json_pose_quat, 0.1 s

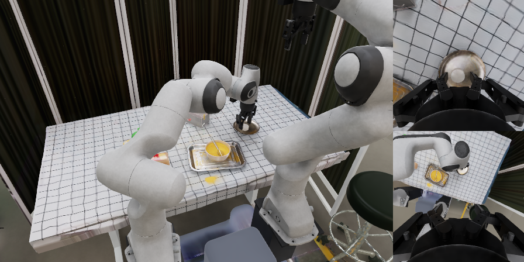R 297 -379 522, 1 0 -100, 32 -95 0, 85. L 508 -337 29, 3 -3 -100, 43 -90 4, 59. Camera -533 262 889, 75 -24 -61, -30 -95 0
{"right": {"position": [0.297, -0.379, 0.522], "rotation": [0.000, 0.987, 0.162, 0.003], "gripper": 0.085}, "left": {"position": [0.508, -0.337, 0.029], "rotation": [0.020, 0.975, 0.220, 0.010], "gripper": 0.059}}

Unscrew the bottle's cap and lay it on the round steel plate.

{"right": {"position": [0.298, -0.379, 0.522]}, "left": {"position": [0.504, -0.334, 0.077], "rotation": [0.020, 0.975, 0.220, 0.007]}}
